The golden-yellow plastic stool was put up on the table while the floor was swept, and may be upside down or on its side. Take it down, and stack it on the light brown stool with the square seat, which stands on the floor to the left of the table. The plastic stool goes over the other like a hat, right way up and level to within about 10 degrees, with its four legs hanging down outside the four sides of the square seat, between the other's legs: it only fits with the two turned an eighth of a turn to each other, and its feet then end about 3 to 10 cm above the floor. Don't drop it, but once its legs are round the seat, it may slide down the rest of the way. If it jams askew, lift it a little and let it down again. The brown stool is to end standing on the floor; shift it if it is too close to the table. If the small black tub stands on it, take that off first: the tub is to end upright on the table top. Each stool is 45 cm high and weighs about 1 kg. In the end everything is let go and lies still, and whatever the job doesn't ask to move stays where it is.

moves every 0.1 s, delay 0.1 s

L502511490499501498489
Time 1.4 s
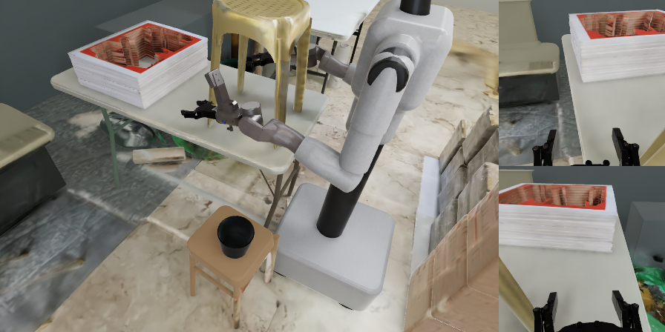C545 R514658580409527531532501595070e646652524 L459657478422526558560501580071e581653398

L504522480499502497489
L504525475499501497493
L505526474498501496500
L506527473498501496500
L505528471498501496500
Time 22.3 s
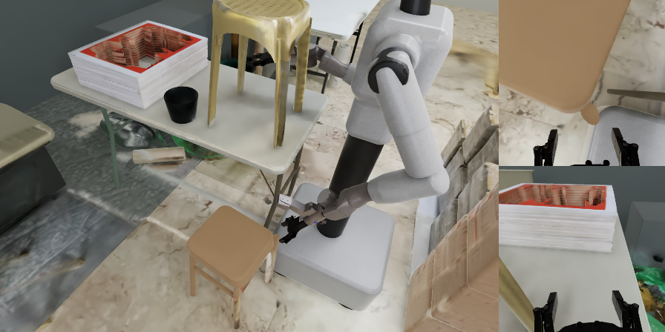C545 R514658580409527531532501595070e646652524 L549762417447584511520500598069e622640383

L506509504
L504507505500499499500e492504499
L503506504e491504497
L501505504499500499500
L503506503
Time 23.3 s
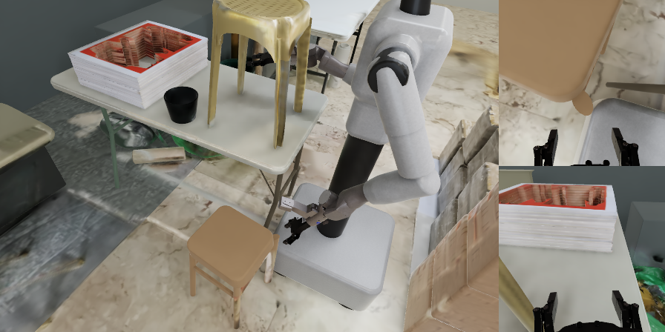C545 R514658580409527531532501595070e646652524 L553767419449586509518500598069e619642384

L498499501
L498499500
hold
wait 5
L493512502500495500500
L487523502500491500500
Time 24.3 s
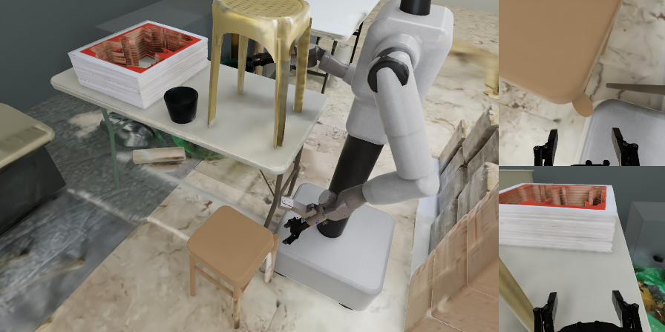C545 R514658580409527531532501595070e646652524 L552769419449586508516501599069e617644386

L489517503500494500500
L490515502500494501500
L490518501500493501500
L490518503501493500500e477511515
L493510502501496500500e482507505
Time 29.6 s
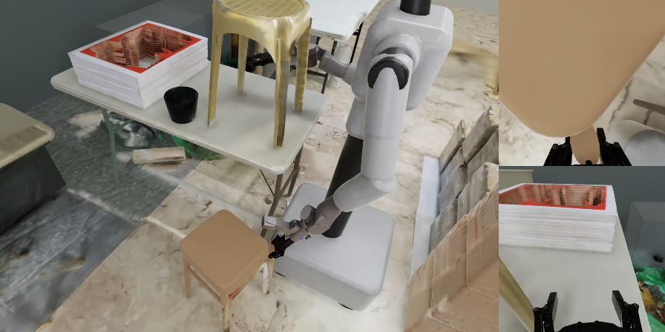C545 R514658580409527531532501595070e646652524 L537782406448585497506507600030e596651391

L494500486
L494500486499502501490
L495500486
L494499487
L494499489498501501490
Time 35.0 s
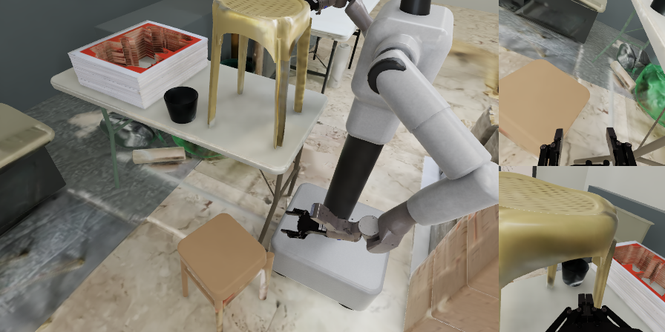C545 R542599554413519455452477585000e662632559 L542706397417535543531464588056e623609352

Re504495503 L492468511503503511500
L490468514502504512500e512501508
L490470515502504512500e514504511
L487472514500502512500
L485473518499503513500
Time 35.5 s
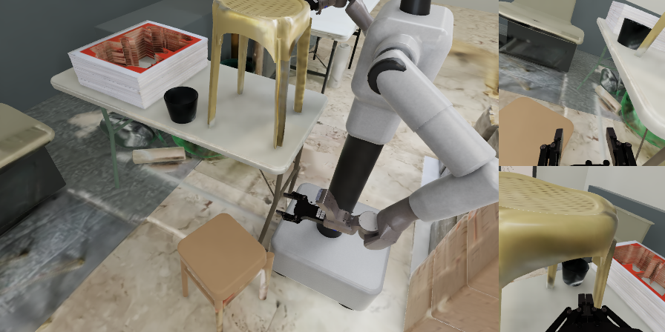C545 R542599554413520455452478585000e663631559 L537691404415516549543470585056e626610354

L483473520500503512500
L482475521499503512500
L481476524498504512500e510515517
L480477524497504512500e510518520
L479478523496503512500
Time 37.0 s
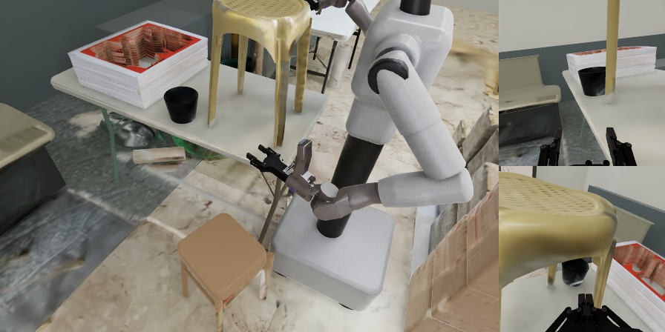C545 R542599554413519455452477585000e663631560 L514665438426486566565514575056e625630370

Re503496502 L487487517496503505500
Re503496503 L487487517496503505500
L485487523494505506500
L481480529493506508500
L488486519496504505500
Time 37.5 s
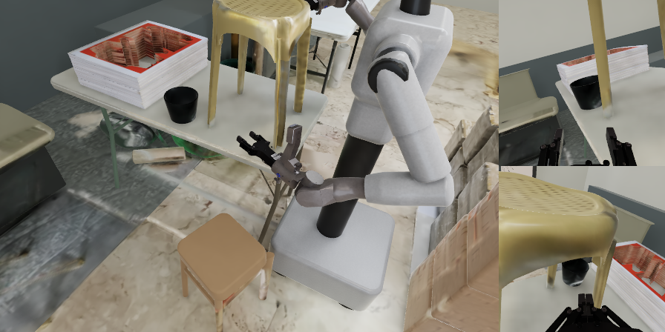C545 R542599554413520455452477585000e664630560 L506659449433486573568528568056e619635371

L490484518496504504500
L488483523493506503500
L485475528492507505500
L491482518495505504500
L492481516496506502500
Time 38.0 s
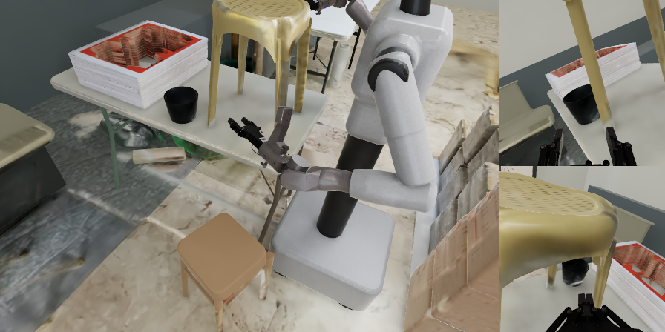C545 R542599554413519455452477585000e664630560 L500650459441490580572539558056e609639370

L490478519494508500500
L488468522493509502500
L492479514496505502500
L495477510497506500500
L496472510495508496500
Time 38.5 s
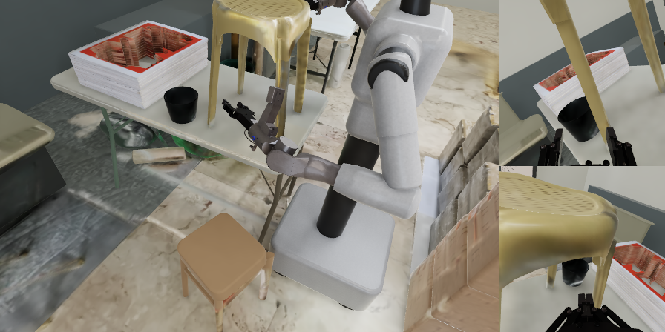C545 R542599554413519455452477585000e664630560 L496641466450497586578542547056e599639367

L495461511494509498500
L497474508496506500500
L499474504497506498500
L502470502497508493500
L501460501497509495500
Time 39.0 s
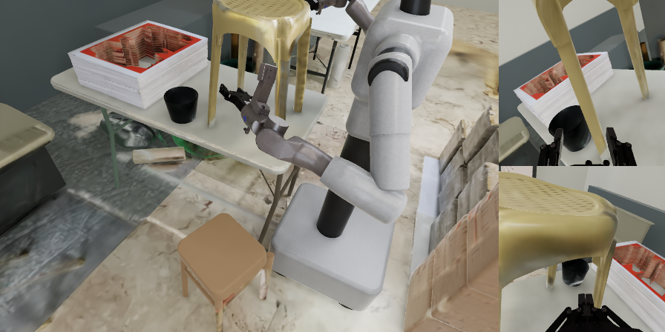C545 R542599554413519455452477585000e664630560 L495626469462507592587537533056e587636362

L502461498497509494500
L503462496497509493500
L503465495498507494500
L501477497499504497500
L502482497499504497500
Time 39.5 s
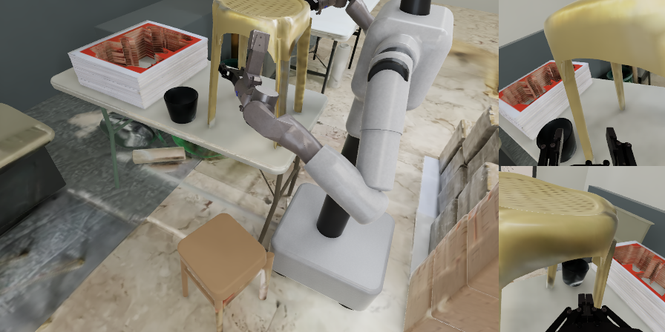C545 R542599554413519455452477585000e664630560 L497610468476513596594528520056e575632358

L504484496499504496500
L502484495499503497500
L502487496499503497500
L501490497499502498500
L501492497499501498500
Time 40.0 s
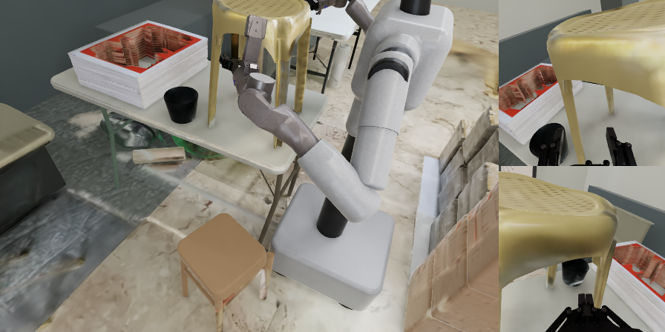C545 R542599554413519455452477585000e664630560 L499603466483515597597522513056e570629357

L501493498500502498500
L501493498500502498500
L501494498
L501494498499501498500
L501497499
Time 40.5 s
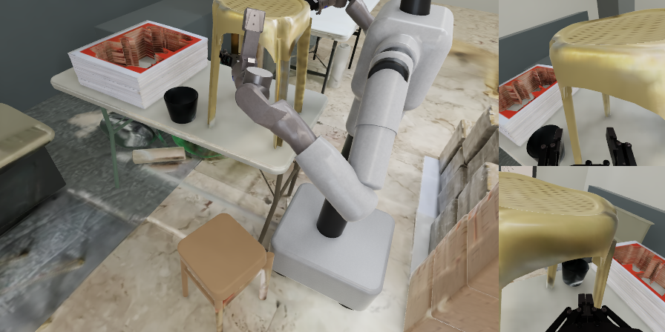C545 R542599554413519455452477585000e664630560 L500599465486515598598518511056e568628357

hold
hold
hold
R499500498 L501501502499501500460
R498500495500499500500 L502501505500502500460
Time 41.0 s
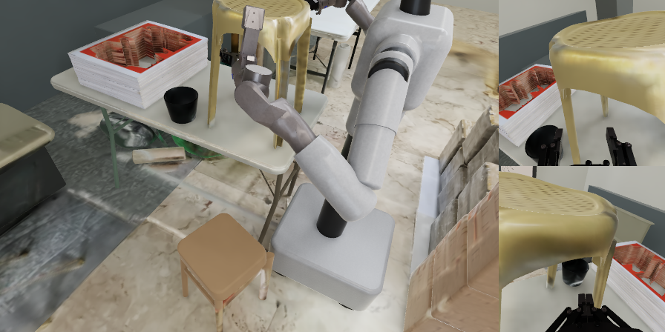C545 R541599554413519455452478585000e664630560 L499599465487516598598518510044e566627356

R498500493 L503501507500503500460
R498499493500498500500 L503501507500503500475
R498499493 L503501506500503500489
R498500494500498500500 L503501506
R495500488501496500500 L506500511500504500500
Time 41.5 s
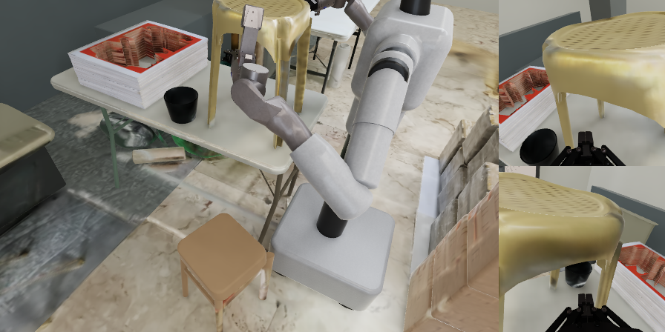C545 R540600550414520452449478583000e662630561 L501599469492516598598517505000e563626357

R493499485501494500500 L508500515500505500500
R494498486500495501500 L507500515500505500500
R496498493 L504500509500503500500
R497499493500498500500 L503500507500503501500
R497499492500497500500 L504500507
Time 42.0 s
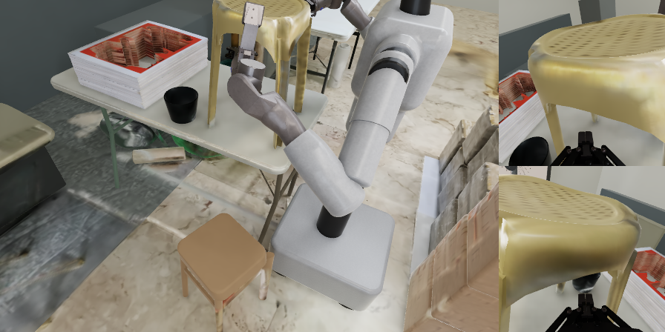C545 R538600545417520448444477580000e660629562 L503599474498516599598518499000e560625358

R496499492500497500500 L504501508500503500500
R496499493500497500500 L504501508
R497499493 L504500507500503500500
R497499493500498501500 L504500507
R498499495 L503500505
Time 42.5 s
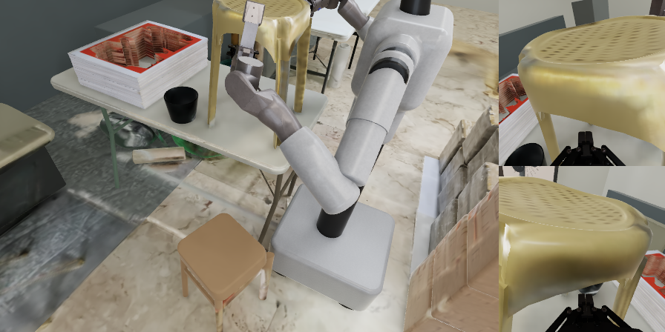C545 R536600542420520444441478577000e657629563 L505599477502516599598518495000e557624359

R499499498 L502500503
hold
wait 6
R500492500 L500493500
R500485500 L500485500
R500482499 L500482500
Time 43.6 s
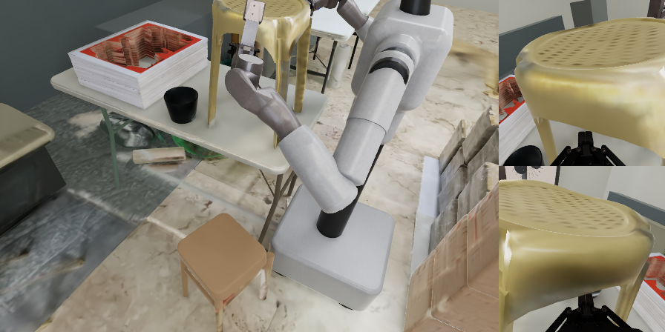C545 R536597541420519444441478577000e656629564 L506597478502516599598517495000e556624359

R500484499 L499484499
R500482499 L499483499
R500480499 L499480499
R501475499 L500475500
R501475500 L500475500
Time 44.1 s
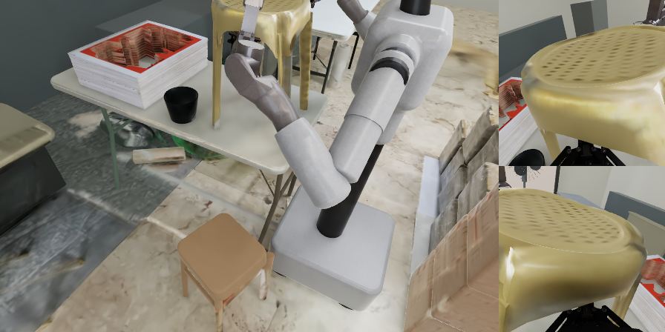C545 R536590541420520444440479577000e652626567 L506589478502516599599517495000e552621360

R501483500 L500484500
R501491499 L500492500
R501496499 L500497500
R501496499 L500497499
R501497499 L500497499
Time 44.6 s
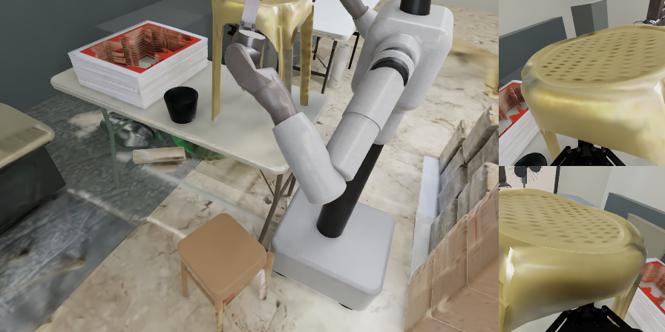C545 R536586541420520444440478577000e651624569 L506586478502516599598517495000e550620360

R501497499 L500497499
R500497500 L500498500
R500497500
hold
hold
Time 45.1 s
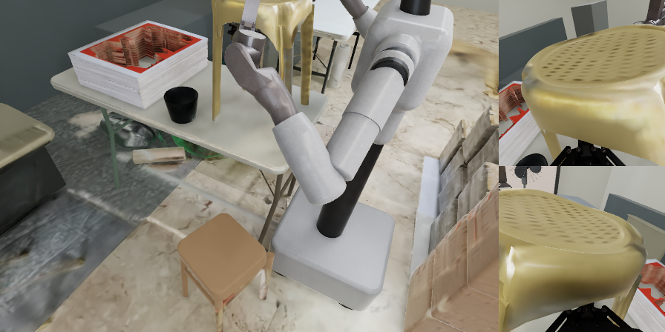C545 R536585541420519444440478577000e651625568 L506585478502516599598518495000e551620360

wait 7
R500509500 L500509500
R500518500 L500518500
R507520497 L507519496
R514515493 L514513493
R516510492 L517509492
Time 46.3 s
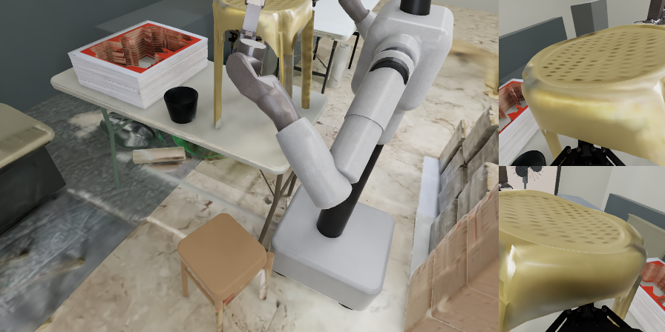C545 R539591540420519444440477577000e655627566 L508591477502516599598518495000e554622359

R514509493 L515508493
R511508494 L512506494
R506509497 L507507497
R502509499 L503508499
R500509500 L501509500
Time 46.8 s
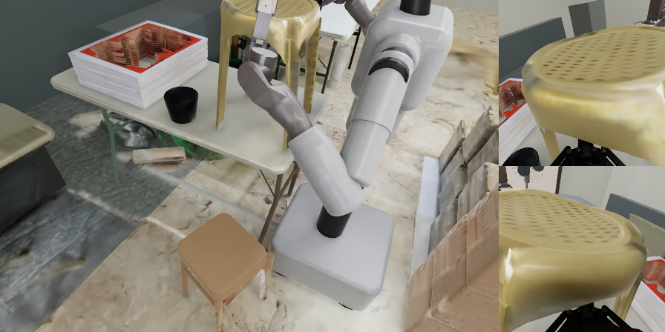C545 R543594538420519444440477577000e660629563 L512593474502515599598518495000e560624357

R498508501 L498508501
R496509502 L496509502
R495510502e501497503 L495510502
R496509502e501496503 L496508501
R498508501 L498506500
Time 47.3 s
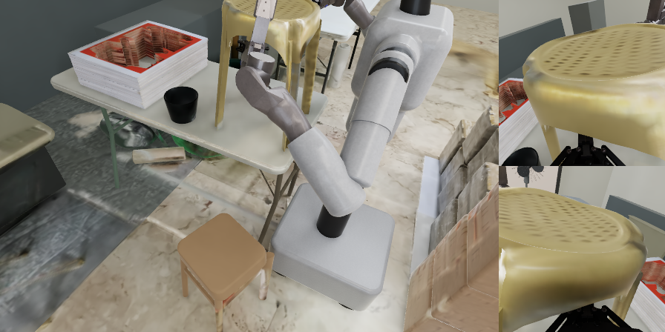C545 R542595538419518444441476577000e661629562 L511596475502515599598518495000e561625357

R499507501 L499504500
R499506501 L500504500
R499506501 L500504500
R499506501 L500504500
R500504501 L500503500
R500503500 L500502500
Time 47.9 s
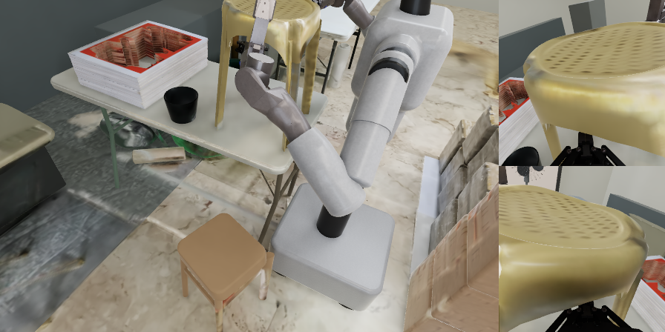C545 R541596538420519444440477577000e661629563 L511596475502515599598518495000e561625357

hold
hold
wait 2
R500494501500499500500 L501494500
R500487502500498500500 L503488501
R500481502 L503480501
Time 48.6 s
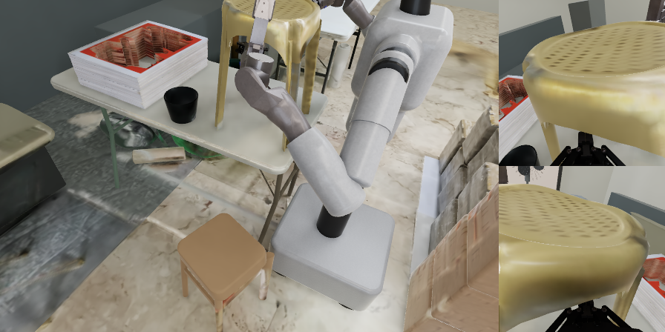C545 R541595539421519442439478576000e660628564 L511595475502516599599517495000e559624358

R500479501 L501477500
R500475500 L500476500
R500472500 L500472500
R500480500 L500481500
R500489500 L500490500
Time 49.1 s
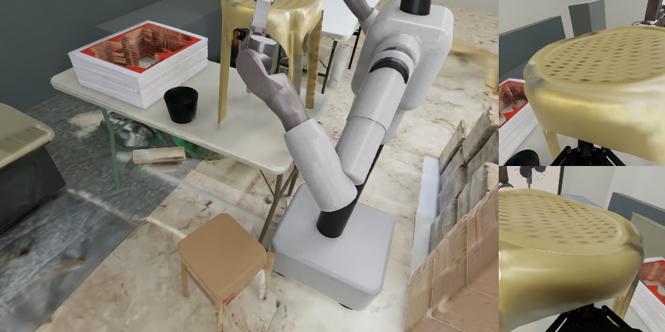C545 R541586539421520442439478576000e656625567 L512586475502516599598517495000e555622358

R500495500 L500495500
R501496500 L500495500
R501496500 L500496500
R500497500 L500497500
R500498500 L500498500
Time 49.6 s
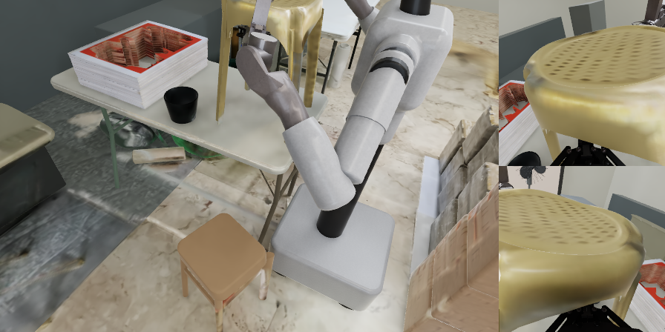C545 R541586539421520442439478576000e656624568 L512586475502516599598517495000e555621358

L500498500
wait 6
R499496496 L499496495500499500500
R497492491 L497493490500498501500
R494490484 L494490484500497501500
R493488480 L493489481500497501500
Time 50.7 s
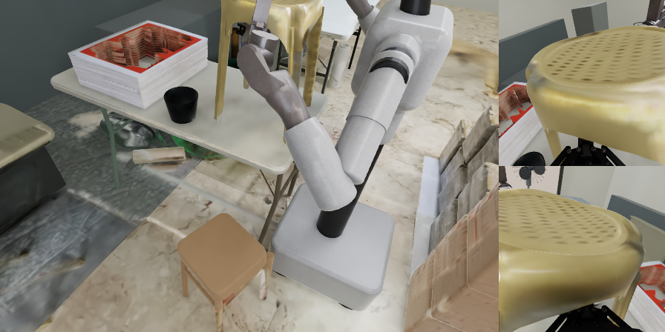C545 R540583536420519443440478577000e652624569 L511582472500515599598519497000e556621357

R491488472501498499500 L491490474500495502500
R488489467 L489492468500494502500
R487492464501497500500 L488495465500493502500
R487494463501496501500 L489497464501492502500
R488497469501497500500 L491499469501493501500
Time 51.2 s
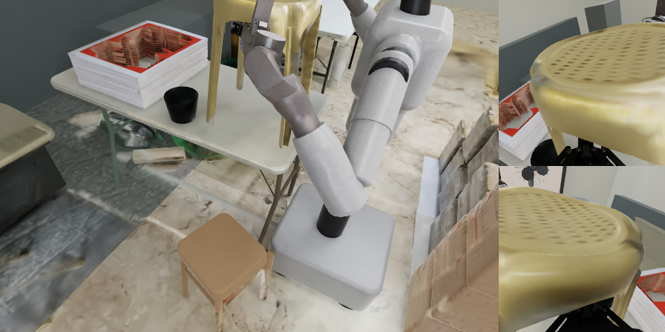C545 R534578521422521441437477575000e641623570 L506578456489514598597524507000e562623355

R487498469501497500500 L491500469501493501500
R486499467501496500500 L491501467501493501500
R486499464501496500500 L490501463501492502500
R491500478 L494502478500495501500e517499494
R490500478500497500500e485494500 L494502478500494501500e518498493
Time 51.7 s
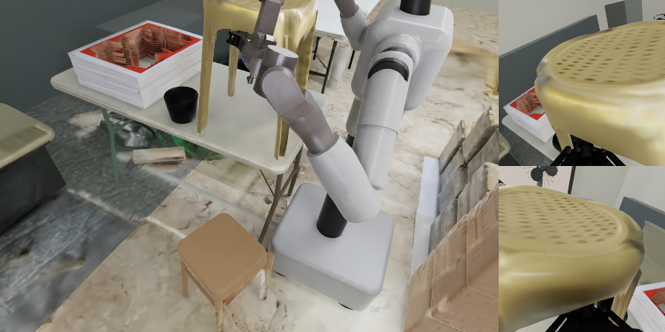C545 R528578507425522438434476571000e627623568 L501577441477511597594527519000e570627355

R486501472500497500500e479492499 L493503470500492501500
R484502465501495499500 L491502463501491502500
R491501477501496499500 L494501477501495501500
R489500479501497500500 L495502478501494501500e518495493
R485500473501497500500 L494502470500493502500e524494492
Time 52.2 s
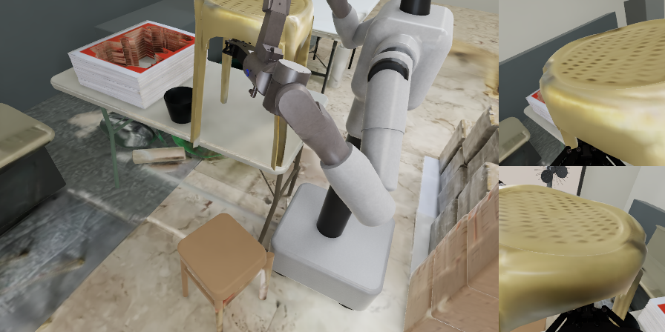C545 R522578496428522434431476568000e618621567 L499576429467509594591530529000e578628354

R483501465501496499500 L491504462500490502500
R490500478 L494503477500494500500
R489501478500497500500e485492497 L495502478501494500500e516495496
R485501473500497500500e481490494 L494502471500493502500e519494495
R484503465501495499500 L492503463500491502500
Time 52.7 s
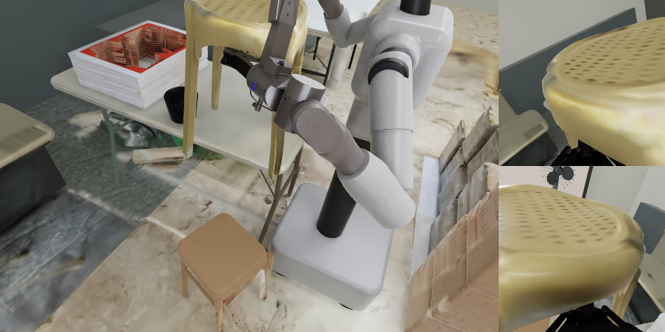C545 R515578482432523431427476564000e607618563 L495577414454507589585534541000e586627352

R490500478501497500500 L494503476500494500500
R489500479501497500500 L495502477501494501500
R485500472501497500500 L493502471501493502500e518493496
R483501464501496500500 L492501463501491502500e520491495
R490500477 L494504476499494500500
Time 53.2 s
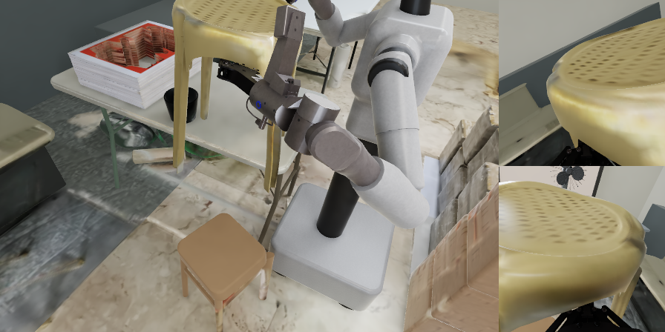C545 R508578469436524427423475559000e597615557 L492576399443504582577536552000e593626352

R490501477501497500500 L495503477500494501500
R486500472501497500500 L493502471501493502500
R485501464501496500500 L492501464501492502500e513493497
R491501476 L495501478500495501500e513489494
R491503476501498500500 L494504478500495501500
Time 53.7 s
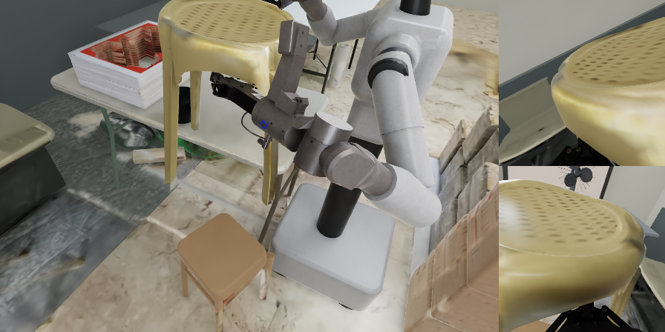C545 R502578457439525425421475556000e589611549 L488576386434501575570539560000e597624351

R488503470501497500500e485489486 L492506472500494502500
R487504462501496500500e482486482 L491505464501492502500
R492503476 L495502479501495501500e508493497
R493506476 L495505480501496501500e508491496
R490509470500498500500 L493513474500496500500
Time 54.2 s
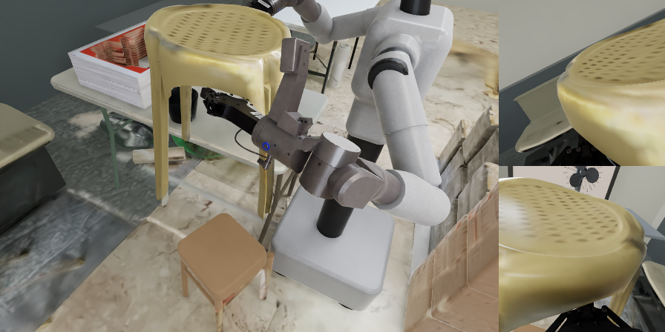C545 R496579445441525423420474554000e583607543 L485578373427497568562541567000e600623351

R491512467501497499500 L491513472500495500500
R491517470e491492487 L492517475500496500500
R491520470e493494489 L492522476500497500500
R495519478 L494518483e504493496
R498522481 L495522487e504492495
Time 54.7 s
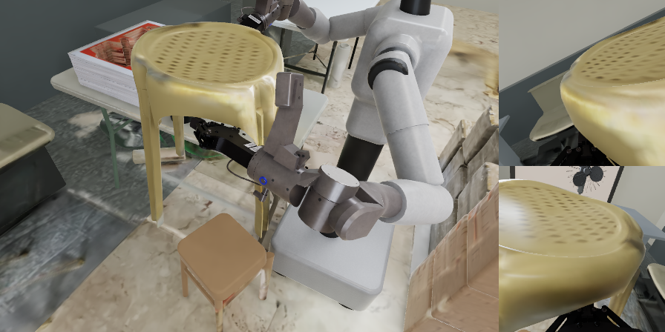C545 R491587432443526422418474552000e579606537 L481585359422496563556541572000e601622350

R497527480 L494530487
R498525484e499501496 L495526491
R500527489501498499500e500500501 L497525496499501499500
R500532492503498500500 L498531499498503499500e502495497
R500531494 L499530500498503498500e504492495
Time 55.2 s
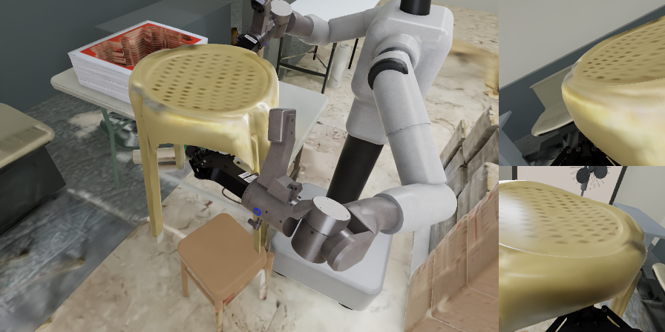C545 R489599427443527422418474550000e579608535 L479598354423497563556542571000e601621350

R502532497 L500532501498502498500
R502534499502499499500 L501535503497502499500
R503540500503499498500e504506504 L501539504497502498500
R503538501 L502537505498502498500e503495498
R504539503503499499500 L503538506498502498500e503493496
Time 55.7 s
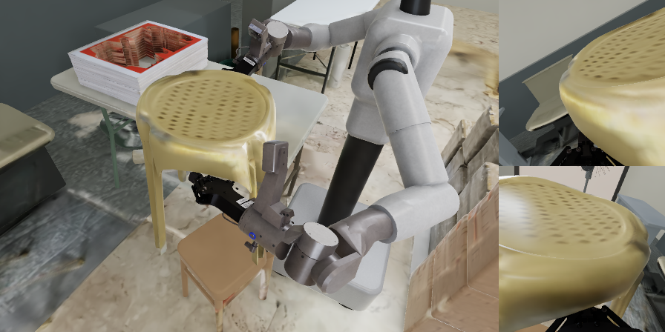C545 R490616427445530422417473549000e581612535 L480614354424500565558545568000e602621349

R504541503503500498500 L503542507497503497500
R503525501 L502526505498502498500
R503525502501499499500 L502523506498502498500
R504529503502499500500 L502529507497502499500e499495497
R505540505503499499500 L504539508497502497500e499495496
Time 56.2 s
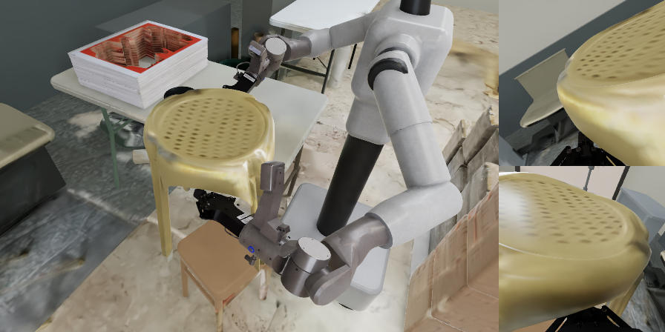C545 R491631429445533423417473548000e584616537 L481629356426505567561547564000e602620349

R504525501 L503525506498502497500
R504525502501500499500 L503525506498502498500
R505530502502499499500 L503530507498502499500
R506538504503499498500e504506501 L504536509498502497500e495499499
R504525502 L503524506499502498500e497495496
